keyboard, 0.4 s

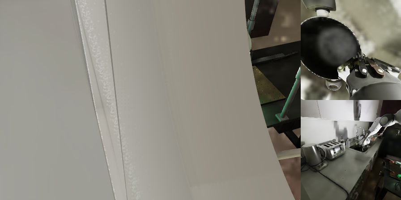R -259 1236 1281, -4 100 3, 88 5 -48, 5. Camera 1162, 0 70 71, 100 0 0

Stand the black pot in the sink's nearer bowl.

> f12 x5
